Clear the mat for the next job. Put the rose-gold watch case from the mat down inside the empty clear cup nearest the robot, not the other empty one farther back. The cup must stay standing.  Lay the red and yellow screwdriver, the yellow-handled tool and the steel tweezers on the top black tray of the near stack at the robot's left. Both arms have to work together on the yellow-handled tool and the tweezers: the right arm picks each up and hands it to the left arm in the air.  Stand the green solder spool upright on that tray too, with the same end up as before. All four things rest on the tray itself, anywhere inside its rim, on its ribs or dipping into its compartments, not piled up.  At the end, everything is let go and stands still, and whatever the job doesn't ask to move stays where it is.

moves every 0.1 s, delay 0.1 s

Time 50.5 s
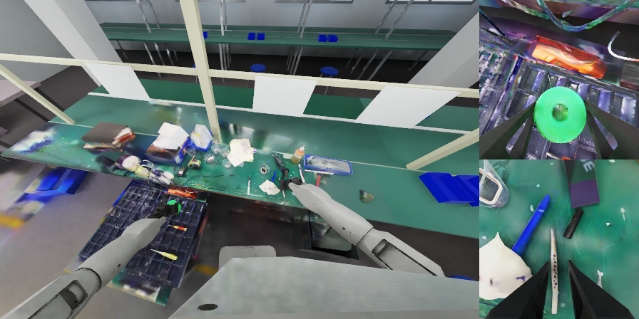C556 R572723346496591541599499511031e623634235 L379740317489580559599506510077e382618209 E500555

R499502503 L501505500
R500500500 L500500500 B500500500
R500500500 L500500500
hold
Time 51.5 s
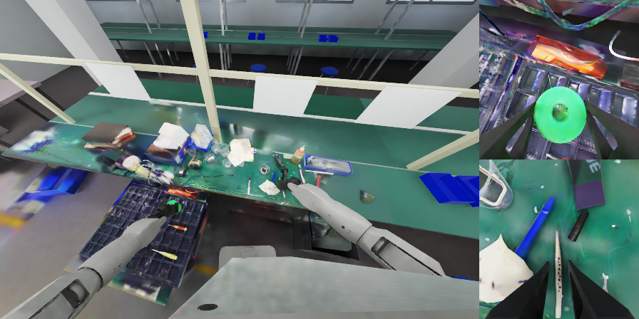C556 R571722347496591541599499511017e623634237 L379740317489580559599506509078e383618209 E500555

R499502500500500500484 L499504498500500500511
R500502500500500500495 L500503499
R500503499500500500495 L501502500
R500502500500500500495 L501502499
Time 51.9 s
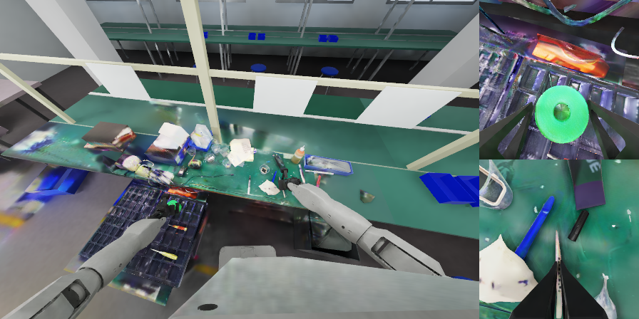C556 R571723347496591541599500511006e623634236 L379740317489580559599506510089e382618209 E500555

R500502500 L501502499
R500502500 L500502499
R500502500 L500502499
R501502500 L500502499
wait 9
R500497500 L500495500
R500492500 L500489500
R498482499 L501474500
R497473499 L495462499
R494462500e517490502 L502455498
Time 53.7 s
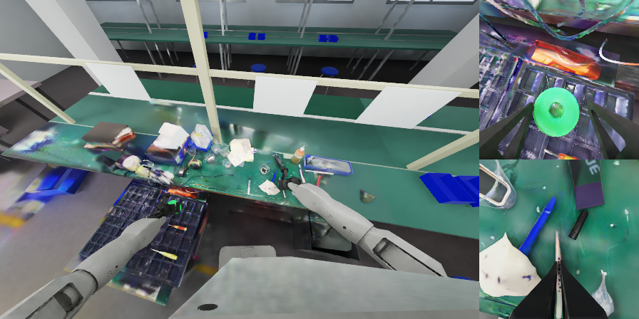C556 R571718346496591541599500511006e625632236 L381732318490579560599505510089e379613207 E500555

R491457499e518488503 L510455496
R481457498502496509495 L532463493501507489460
R471462496504494517496 L545470490503513477460
R463471490506492524496 L550477487505515472462e490484487
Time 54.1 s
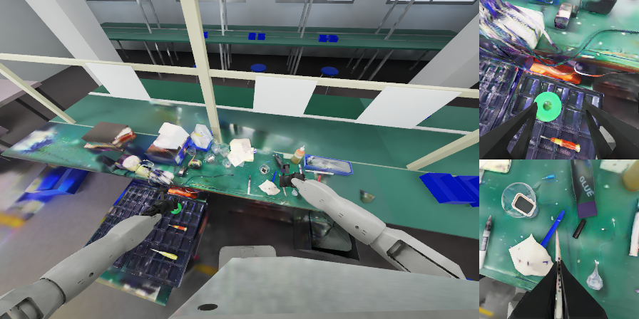C556 R563701346484589542598511515006e631629235 L394715318509577563599488500054e371603204 E500555

R458479484506491527495 L552481487505515472483e498497488
R455484481505491527495 L558486488505514472500
R452486482505491527496 L565492486504514472500
R449488483506491528496 L566491490505514472500
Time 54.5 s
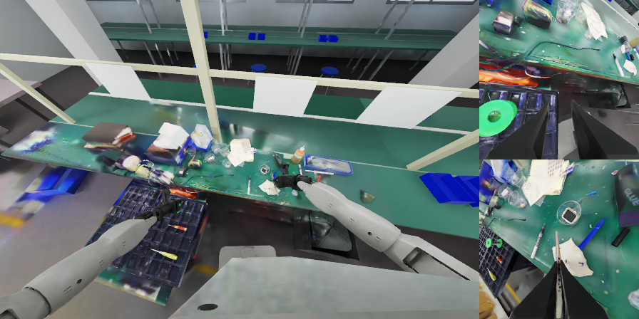C556 R546693341445571545584547529006e635627231 L417707313552559562584451476036e371603201 E500555

R447491483506491529496 L564490493505514472500
R448497482505492529496 L563485500506513471500
R446498483505492529496 L563484503506513471500e535544508
R445499484505491528496 L562487505506512472500e541547512
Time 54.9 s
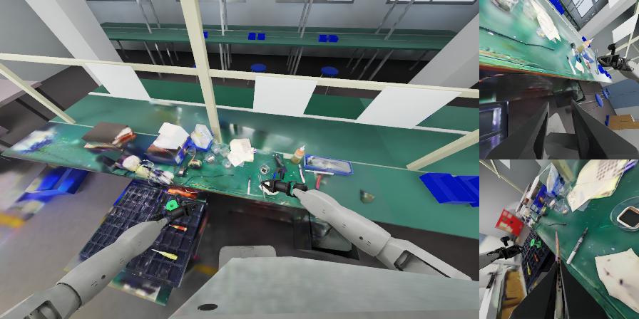C556 R526690334416537540553573543006e629631229 L443701310582527551551426457036e380614202 E500555

R465500491503495516496 L543494503503508482500
R465500492503495517495 L544494505503508482500e532532515
R477494497503497513496 L529493504503507487500
R472501497503497515496e468517504 L535494510504506485500
